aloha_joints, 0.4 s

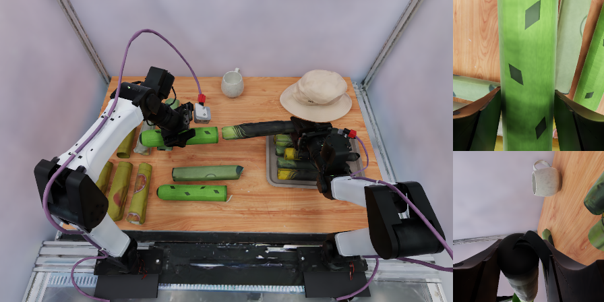R joints 6 82 22 51 -4 90, 390 -220 169, 97 17 -15, -15 -3 -99, 41. L joints -20 98 92 -64 23 61, 339 138 191, 16 -49 -86, -99 -11 -12, 53. Camera -110 -2 859, 51 1 -86, -1 -100 -2
[-0.357, 1.704, 1.606, -1.111, 0.407, 1.064, 0.60, 0.101, 1.424, 0.382, 0.896, -0.078, 1.563, 0.46]

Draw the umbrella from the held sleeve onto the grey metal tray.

[-0.282, 1.694, 1.572, -1.211, 0.345, 1.121, 0.27, 0.003, 1.407, 0.372, 0.897, -0.060, 1.554, 0.10]
